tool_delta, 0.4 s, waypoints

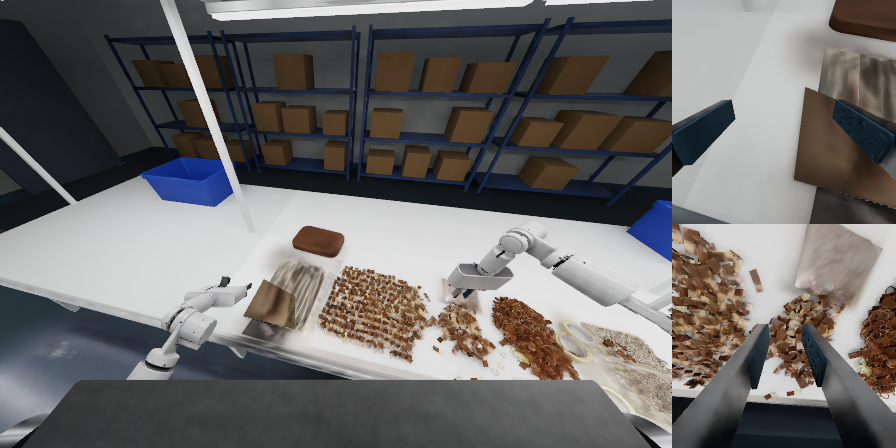R 482 669 393, 3 99 11, 100 -2 -9, 30. L -415 701 451, -2 69 73, 100 3 0, 94. Base. Camera 830, 0 63 78, 100 0 0

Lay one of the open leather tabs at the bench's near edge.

R550446604504489469497 L500500500 B500500501
